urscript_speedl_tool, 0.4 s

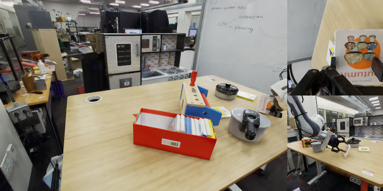R 653 332 609, 38 49 78, -22 87 -44, 64. Camera 392, 1 45 89, 100 -2 0

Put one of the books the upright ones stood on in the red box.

speedl(in_tool([0.000, -0.003, -0.011, 0.04, 0.00, -0.01]), a=5)
rq_move(84)
